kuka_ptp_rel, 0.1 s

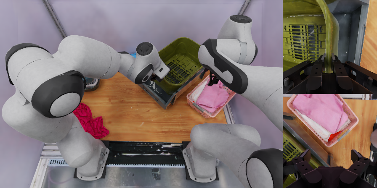R joints -1 -42 -1 -154 -2 112 43, 321 -321 302, -1 -2 -100, -100 -1 1, 85. L joints -52 -1 9 -143 -3 165 50, 404 -82 204, 27 -28 -92, -63 67 -39, 10. Camera -161 10 953, 50 2 -86, 1 -100 -1

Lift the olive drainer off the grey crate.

L: PTP_REL {A1 0.34, A2 -2.23, A3 -0.29, A4 0.35, A5 0.87, A6 -1.71, A7 -0.67}
L: GRIP(0.0)
